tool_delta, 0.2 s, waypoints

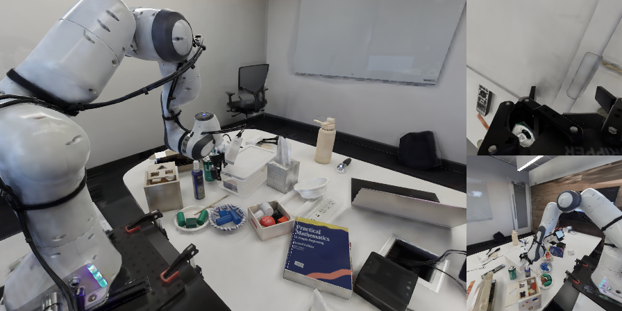R -63 554 922, 14 92 37, -29 40 -87, 88. Camera 658, -1 45 89, 100 3 0

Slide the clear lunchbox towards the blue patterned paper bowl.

R500539503495499502500
